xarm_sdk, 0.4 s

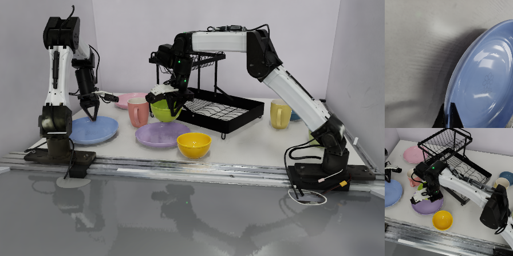R 199 82 115, 1 22 -98, -74 -65 -15, 4. L 308 419 39, -36 -28 -89, -88 -22 42, 6. Camera -853 -112 498, 92 11 -38, 12 -99 0
right.set_servo_cartesian([198.9, 82.3, 115.0, -171.2, 9.0, -47.5])
right.set_gripper_position(39)
left.set_servo_cartesian([307.9, 419.1, 38.6, 154.5, -9.4, -71.2])
left.set_gripper_position(52)

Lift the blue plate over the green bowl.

right.set_servo_cartesian([192.5, 89.4, 73.4, -172.8, 8.6, -44.1])
right.set_gripper_position(0)
left.set_servo_cartesian([298.6, 417.6, 68.1, 152.5, -9.1, -70.9])
left.set_gripper_position(0)
